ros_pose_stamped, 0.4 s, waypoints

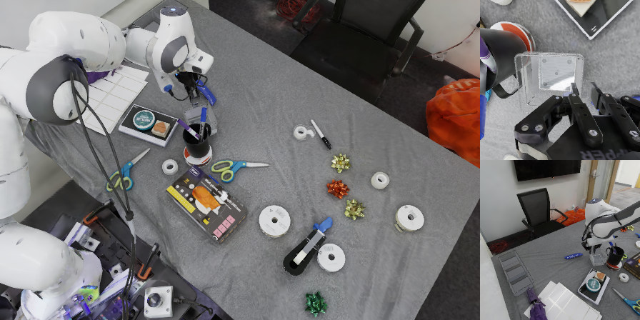R 634 142 107, -7 -11 -99, 46 88 -13, 24. Camera 193 -443 1052, 35 29 -89, 64 -77 0
pose: {position: {x: 0.6336, y: 0.1422, z: 0.1067}, orientation: {x: -0.240, y: -0.968, z: 0.064, w: 0.020}}
gripper: {position: 0.0243}

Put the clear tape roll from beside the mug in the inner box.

pose: {position: {x: 0.5849, y: 0.1535, z: 0.1367}, orientation: {x: -0.244, y: -0.967, z: 0.067, w: 0.018}}
gripper: {position: 0.0301}
